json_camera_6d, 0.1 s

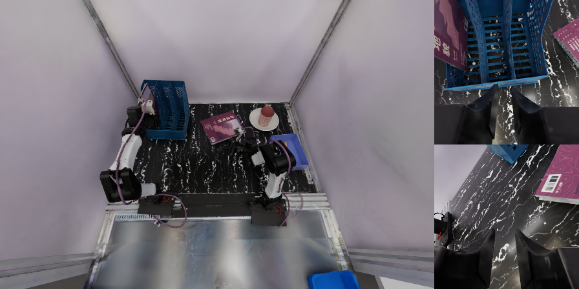R 26 23 1013, -90 -28 34, 41 -22 89, 28. L -337 -131 945, 17 -47 87, 98 12 -12, 18. Camera 975, 1 -50 -86
{"right": {"position": [0.026, 0.023, 1.013], "rotation": [0.174, -0.933, -0.316, 0.408, -0.224, 0.885], "gripper": 0.028}, "left": {"position": [-0.337, -0.131, 0.945], "rotation": [0.051, -0.873, -0.485, 0.985, 0.124, -0.121], "gripper": 0.018}}

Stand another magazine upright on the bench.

{"right": {"position": [0.018, 0.018, 1.014], "rotation": [0.274, -0.946, -0.172, 0.434, -0.038, 0.900], "gripper": 0.028}, "left": {"position": [-0.302, -0.146, 0.927], "rotation": [0.091, -0.867, -0.489, 0.982, 0.159, -0.098], "gripper": 0.012}}
